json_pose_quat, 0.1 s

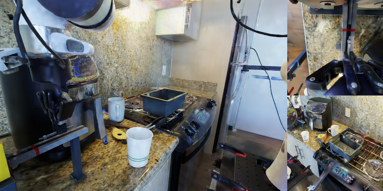R 540 390 151, 0 -1 -100, 100 0 0, 5. Camera 205 535 319, 53 -81 -25, -83 -55 3
{"arm": {"position": [0.540, 0.390, 0.151], "rotation": [0.002, 0.709, 0.706, -0.003], "gripper": 0.005}}

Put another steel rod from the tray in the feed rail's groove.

{"arm": {"position": [0.541, 0.391, 0.146], "rotation": [0.000, 0.708, 0.706, -0.002], "gripper": 0.000}}
